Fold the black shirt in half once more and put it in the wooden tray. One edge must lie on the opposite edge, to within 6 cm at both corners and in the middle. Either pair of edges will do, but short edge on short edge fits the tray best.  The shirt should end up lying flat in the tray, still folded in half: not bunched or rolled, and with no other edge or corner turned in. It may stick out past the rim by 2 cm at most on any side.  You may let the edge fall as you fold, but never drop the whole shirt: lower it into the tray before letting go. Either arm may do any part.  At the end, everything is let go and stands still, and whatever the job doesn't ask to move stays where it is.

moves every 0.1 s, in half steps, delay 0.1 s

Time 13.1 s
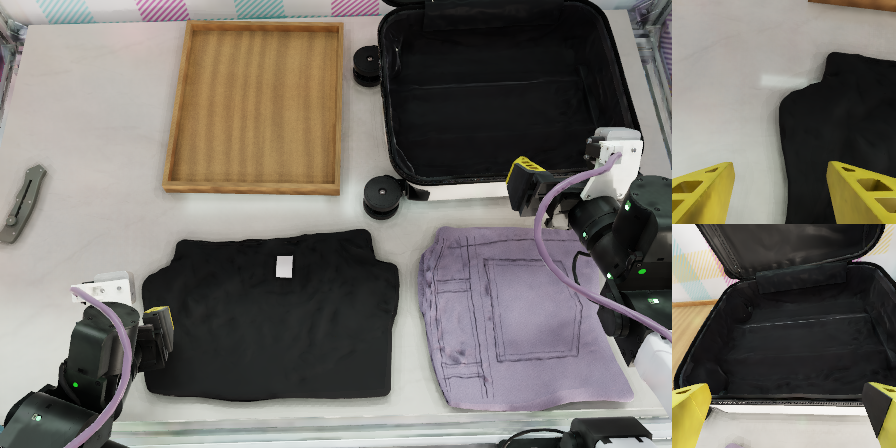C567 R567672346482537591598517513093 L426707303488573567599501517056

L500540513507492498500
L501534511507494498500
L501530509505496497500
L500530506504496499500
L499530504
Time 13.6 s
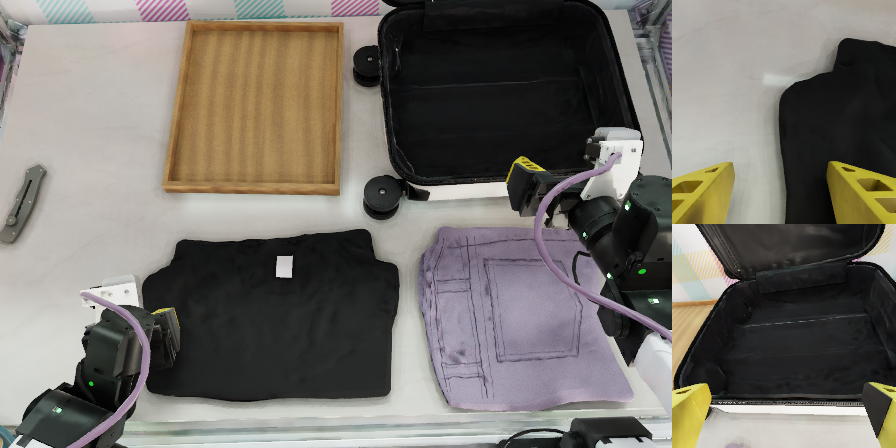C567 R567672346482537591598517513093 L427713304486573567598500520056

L499532502
L497532501
L498530499
L499526497
L497524495
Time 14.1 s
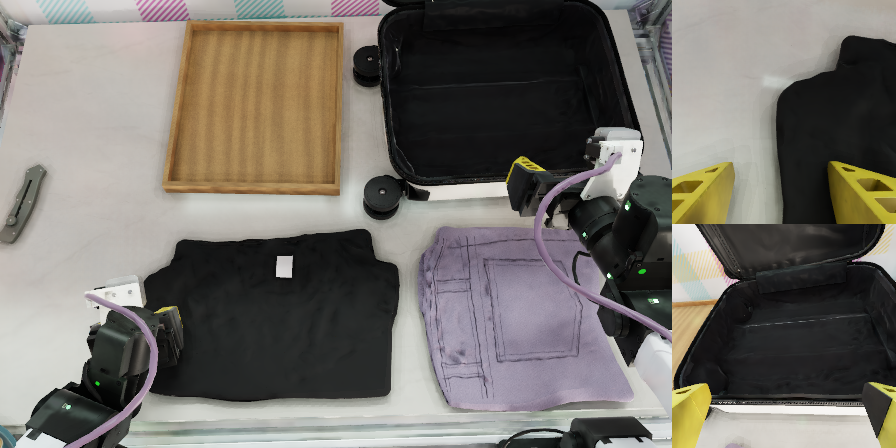C567 R567672346482537591598517513093 L427715305486572568598500521056

L496524492
L497524491
L497524491
L497524491
L495522490
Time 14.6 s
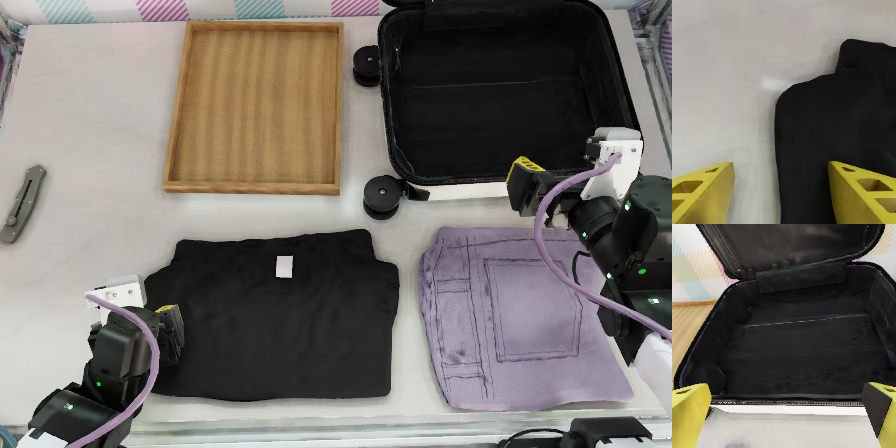C567 R567672346482537591598517513093 L427716306486570570598499522056

L495520488
L496518486493502502500
L496516486493502502500
L496516486493502502500
L496514486493502502500
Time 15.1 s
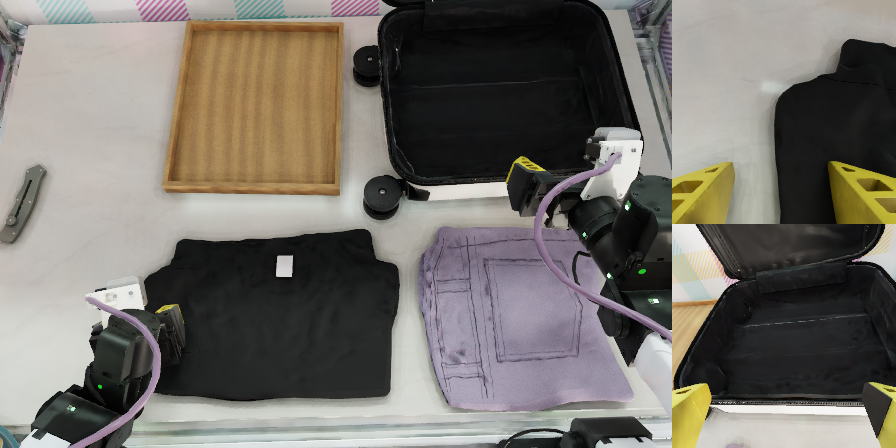C567 R567672346482537591598517513093 L427717306486569571598498522056

L496514486493502502500
L498512487493502502460
L499510489493502502460
L497510491492500504462
L499510491493502502482
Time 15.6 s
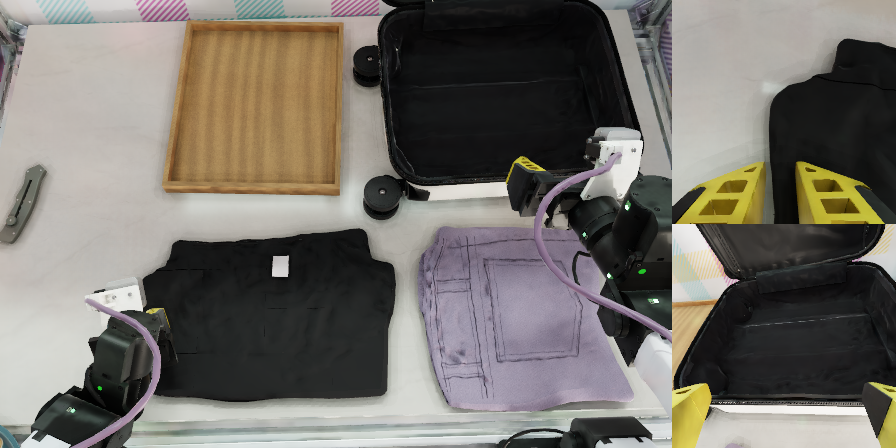C567 R567672346482537591598517513093 L426717306485569571597498522018

L502508492494504500491
L504508493494504500491
L504506493494504500491
L504506495494504498491
L502506494
L504506495
L506506496
L506506496
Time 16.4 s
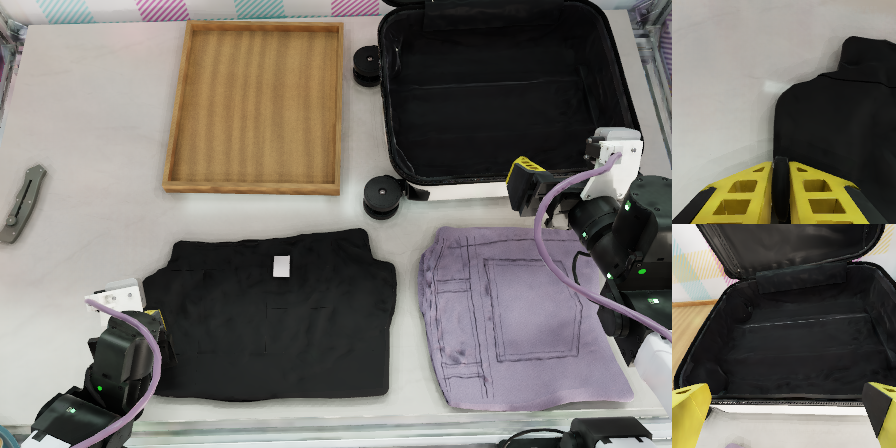C567 R567672346482537591598517513093 L426717306484569570597499522009

L506506496
L506506496
L506506496
L504480499501504484491
L503454505505504470491
L502432507507506458491
L507410517513508454491
L514386534524510451491
L519368546533512450491
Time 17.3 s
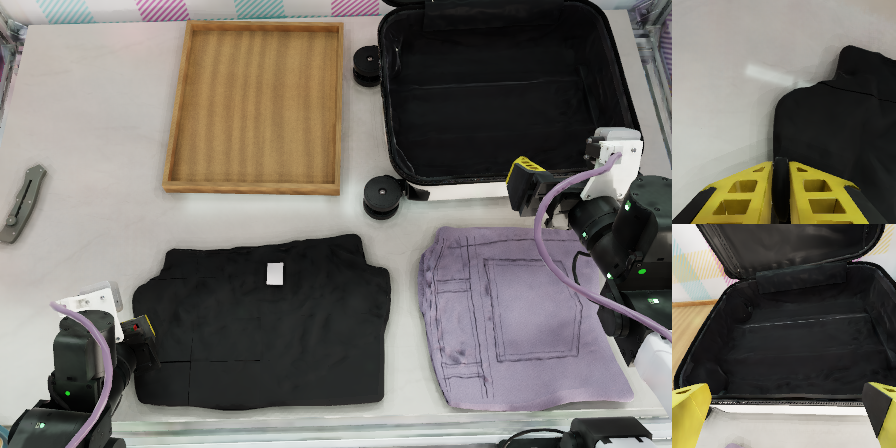C567 R567672346482537591598517513093 L424714303497575567594481527009

L519358550539514450491
L518348554545514452491
L518346556546514454491
L514346553546514456491
L511344552546512456491
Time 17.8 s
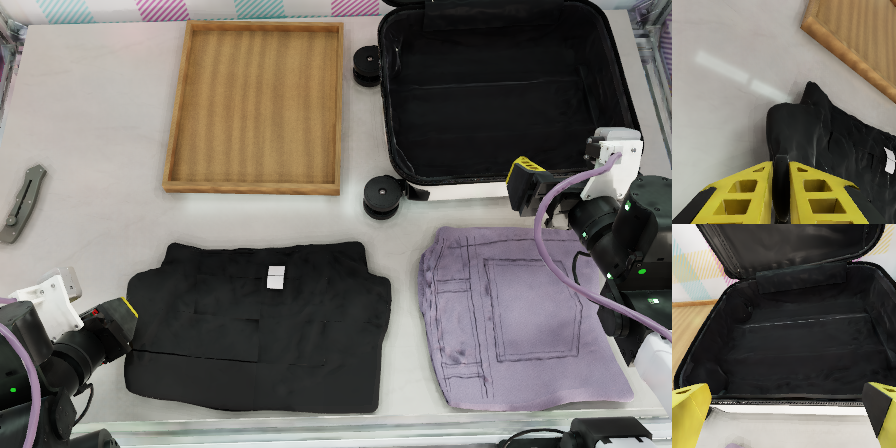C567 R567672346482537591598517513093 L424700306519566572581448526009

L505342550546510456491
L501340549545508458491
L498340546545506458491
L497338543546506460491
L493338542546504460491
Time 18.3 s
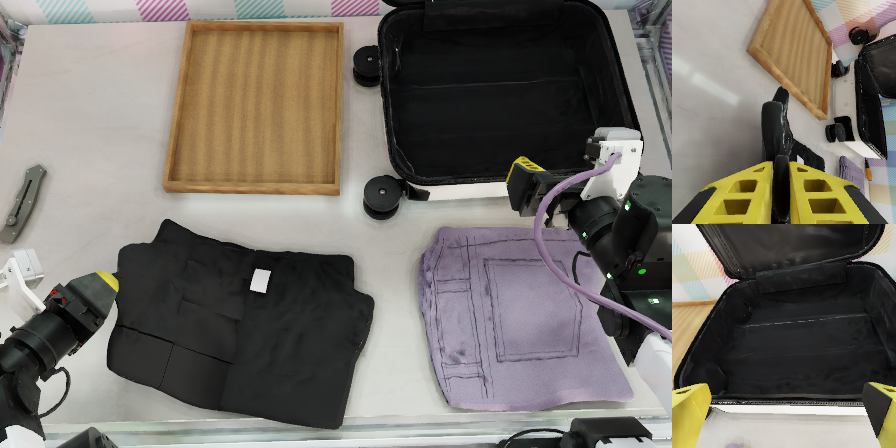C567 R567672346482537591598517513093 L426684310539549578558421520009

L490360539545504479491
L487354540546504481491
L483346539547502479491
L482358536546500488491
L483348534547500486491
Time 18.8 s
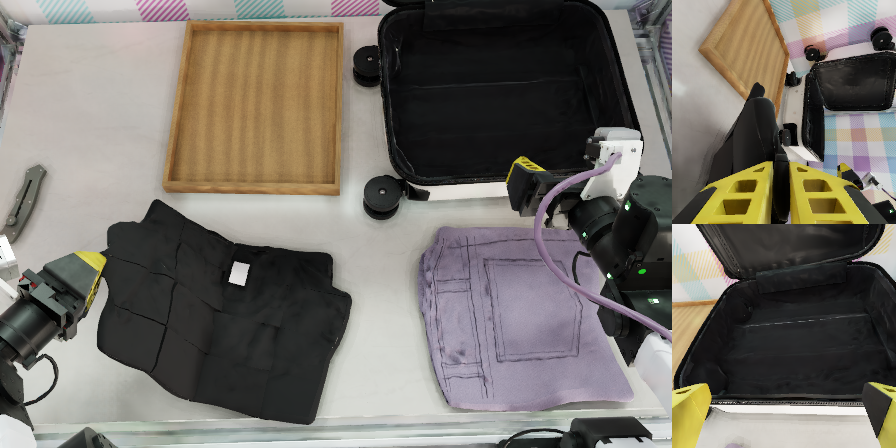C567 R567672346482537591598517513093 L426674313548532582535408516009

L483340532548500482491
L485358527545500491491
L484356522544500487491
L487356519542500480491
L489376515540500488491
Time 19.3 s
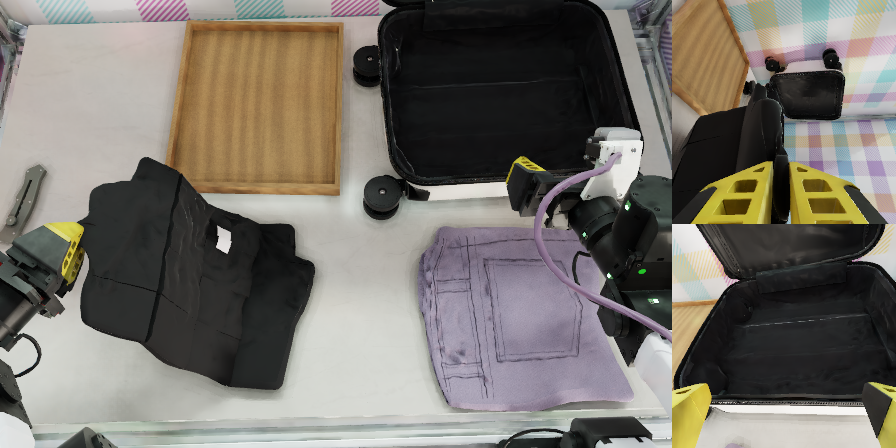C567 R567672346482537591598517513093 L424659317551512585513401506009

L493396508535500501491
L497408501534498511491
L499422497532498517491
L499426497532498519491
L499430497529498520491
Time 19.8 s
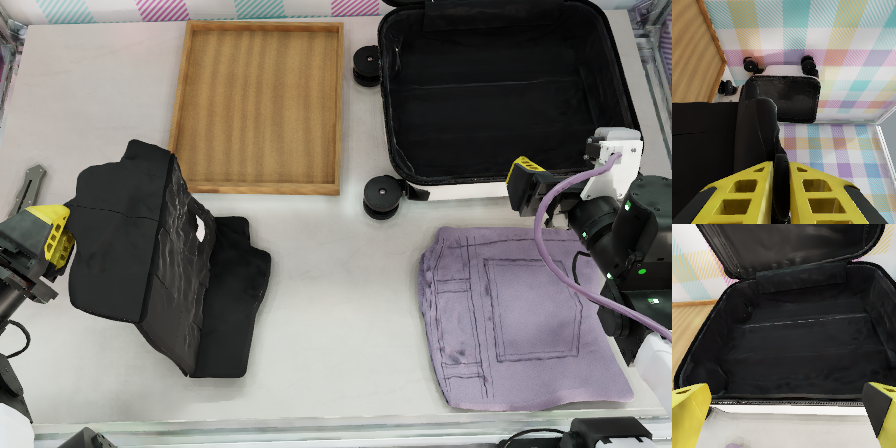C567 R567672346482537591598517513093 L423654320552504586501400504009

L499436497529496520491
L499440497527496519491
L499444497527496519491
L496452499524498518491
L498466499518498514491
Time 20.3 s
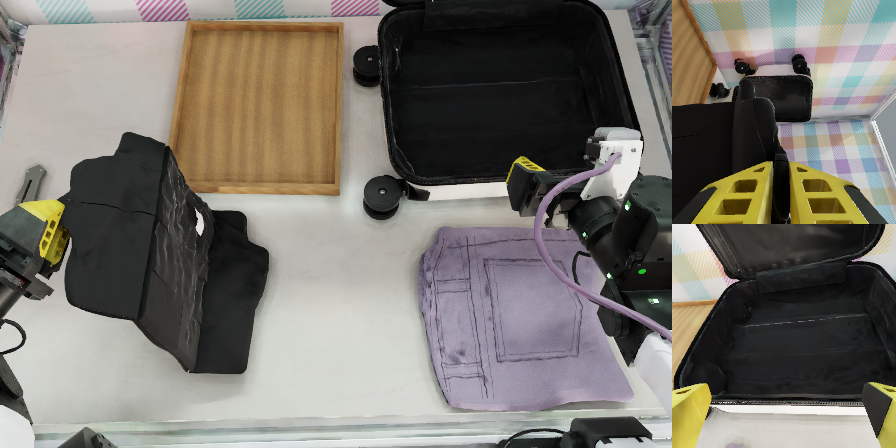C567 R567672346482537591598517513093 L423650319552500586503400499009

L498478499511498510491
L500492500506500506491
hold
hold
hold
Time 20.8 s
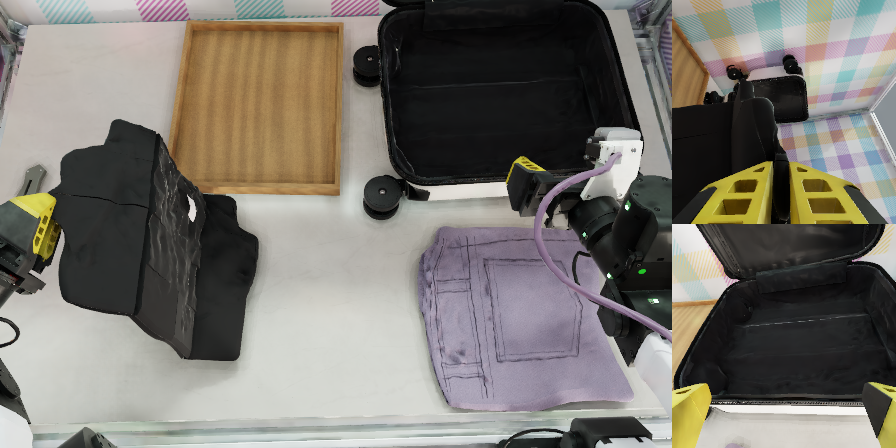C567 R567672346482537591598517513093 L423645319551497586509401490009

hold
hold
L499456502
L499410502
L500374513
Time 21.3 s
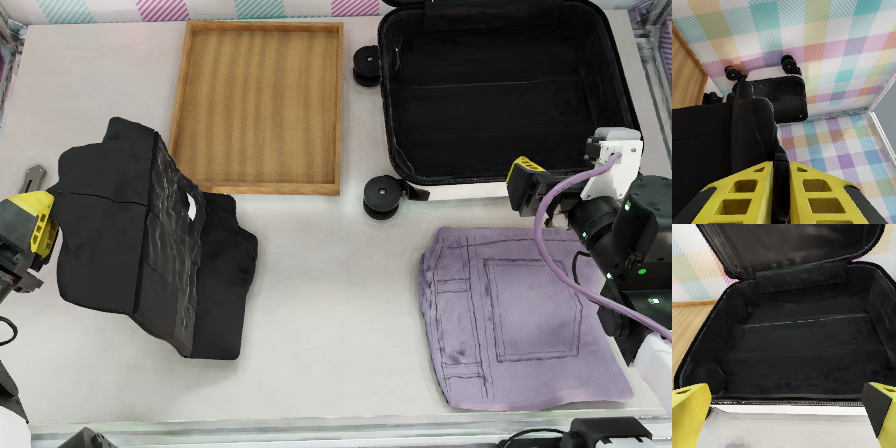C567 R567672346482537591598517513093 L423641319551496586511401489009

L498378527491500495491
L494436557485498489491
L489490587478496482491
L488526603476494482491
L485528579482492486491
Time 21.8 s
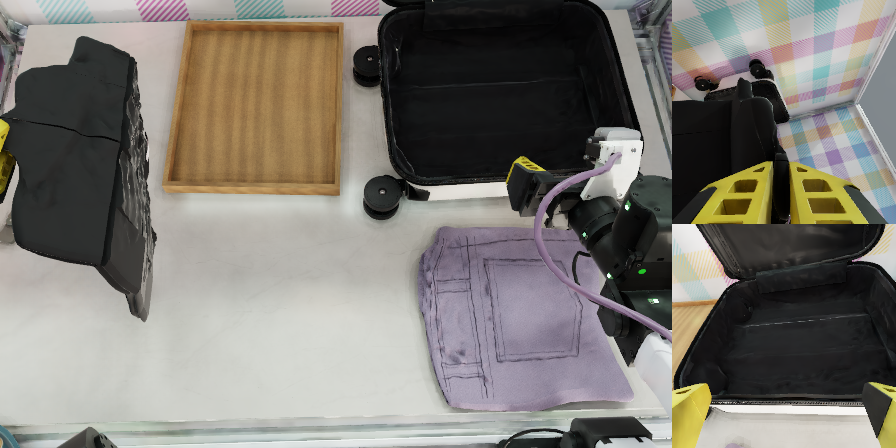C567 R567672346482537591598517513093 L425616323554493584516403481009

L486520575488490492491
L493506573494492498491
L498502592498494499491
L492508575498492499491
L492508575500492500491
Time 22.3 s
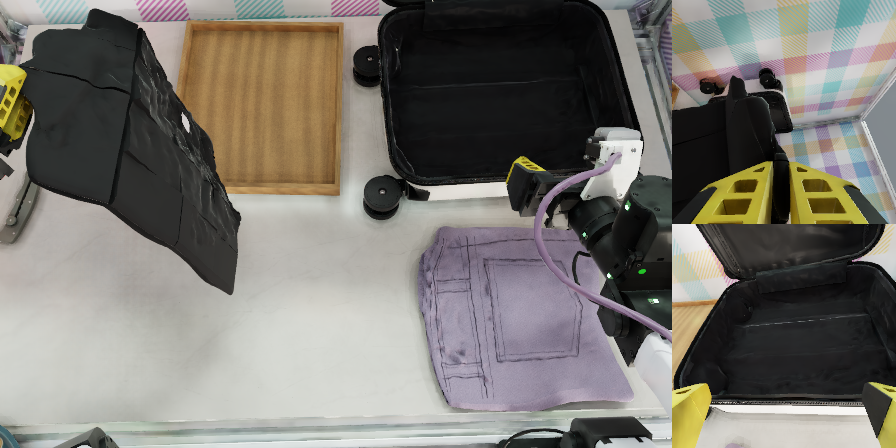C567 R567672346482537591598517513093 L424619340554497584510401491009

L496496578503494503491
L500488590507496504491
L500490571507496504491
L500494571508496502491
L502490577508498502491
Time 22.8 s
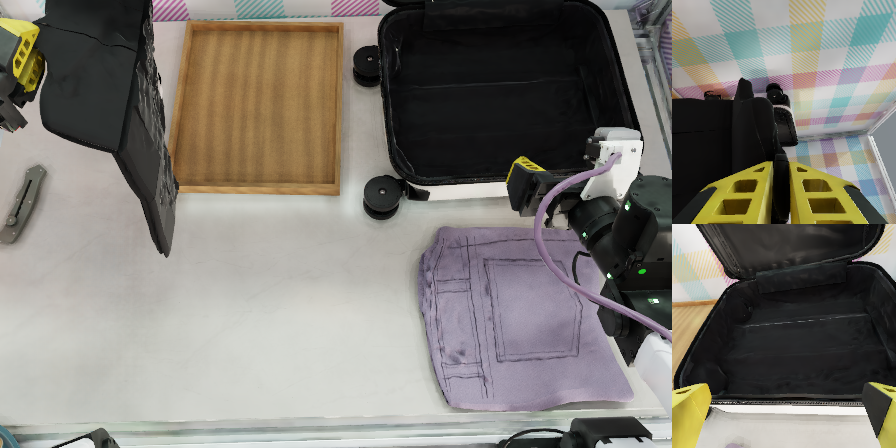C567 R567672346482537591598517513093 L422623356551500586509401495009

L506486590508498502491
L506492571508498502491
L504494571508496502491
L502490577508498502491
L504488592508498502491
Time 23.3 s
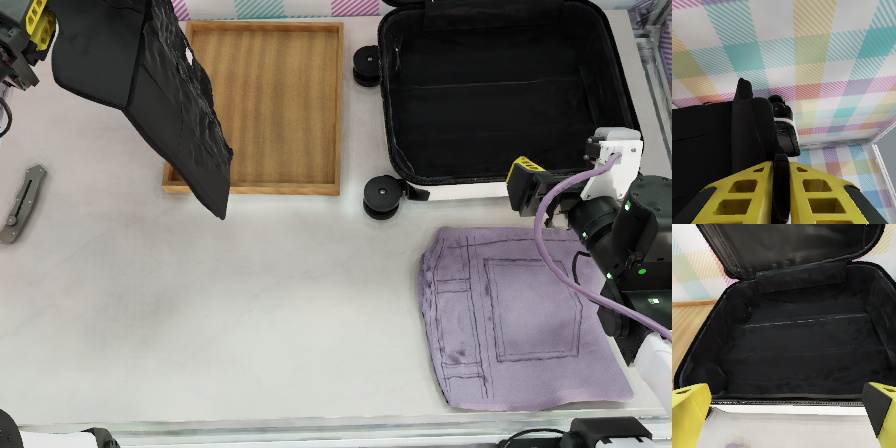C567 R567672346482537591598517513093 L422623370551500586509400495009

L504494573508498502491
L506500571505498504491
L509496576505498504491
L510492592506500502491
L511506571
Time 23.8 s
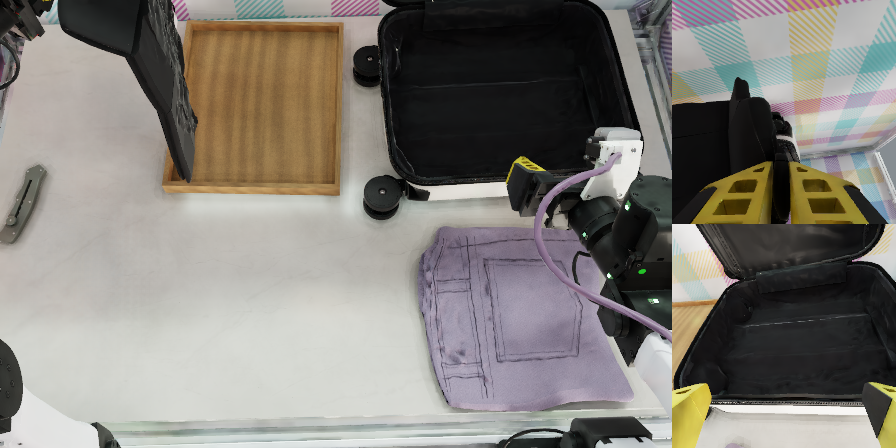C567 R567672346482537591598517513093 L421621384551498586510401492009

L516540562
L519564559
L522562555
L526572542
L530570524506498502491
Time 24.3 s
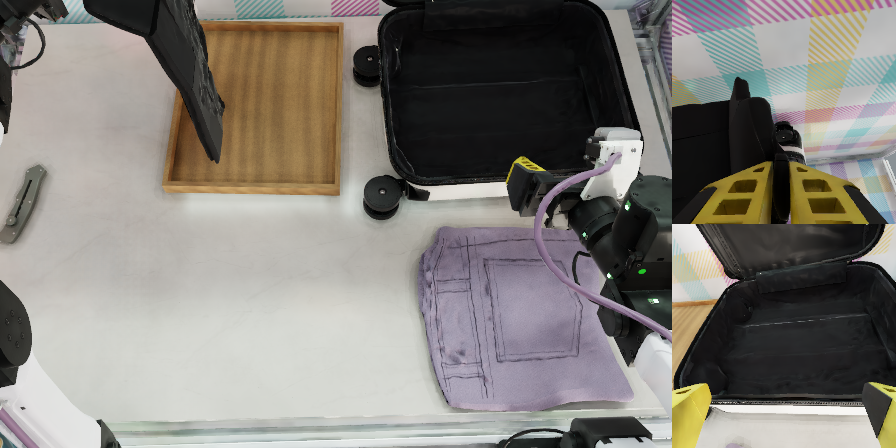C567 R567672346482537591598517513093 L424629397551501586509401495009

L530562510510498503491
L544574506508498502491
L551584506
L548584507
L556580508
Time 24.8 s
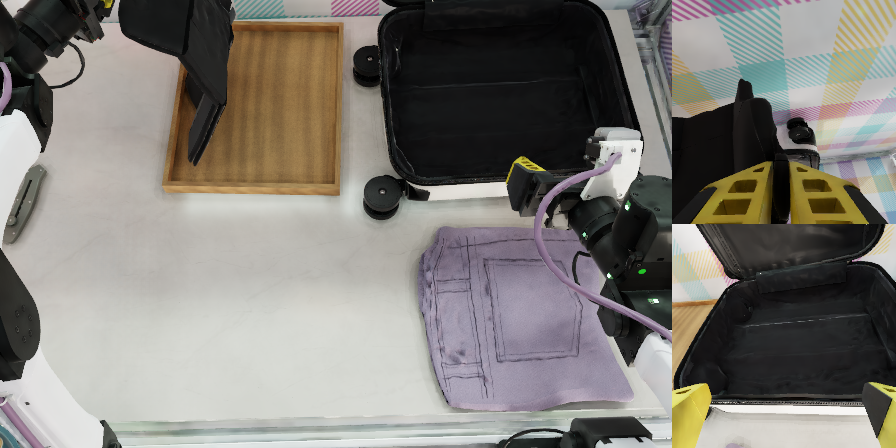C567 R567672346482537591598517513093 L429639398551499586509401493009

L558574508505496504491
L556572510505496504491
L563578508
L565582508
L559576505
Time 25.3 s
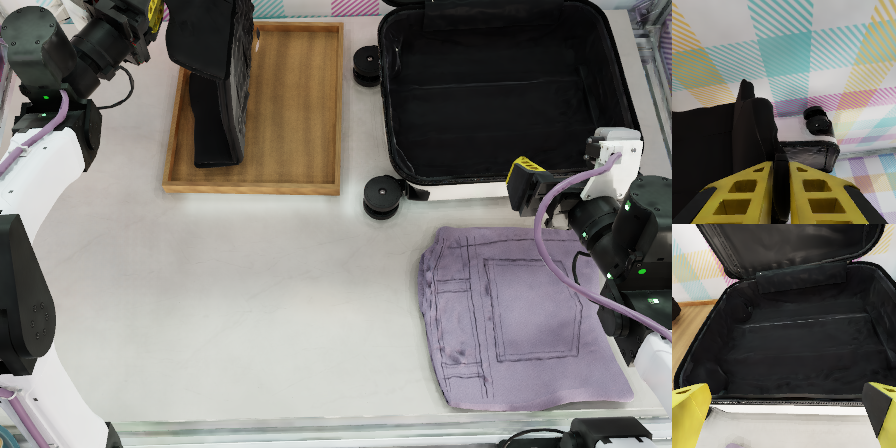C567 R567672346482537591598517513093 L442652398552500586510401494009

L559578505501496509491
L560582503499494516491
L554584503498494520491
L558596502494494525491
L558606502493494529491
